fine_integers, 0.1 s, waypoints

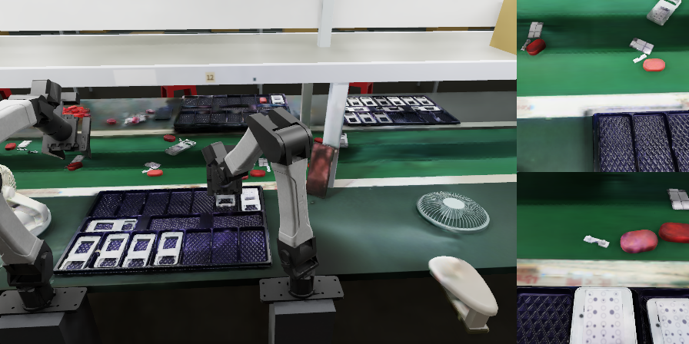R 387 -119 42, 83 2 -56, 2 -100 -1, 56. L 338 302 217, 74 -3 -67, -3 -100 1, 73. Camera -635 -169 677, 88 -5 -48, -6 -100 0
38661,-11917,4208,-27612,-193,-14697,5629,33755,30227,21680,28550,-354,12632,7304

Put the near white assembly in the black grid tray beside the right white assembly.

38678,-12078,2573,-27787,-67,-14708,1629,33731,30226,21622,28563,-355,12601,7305
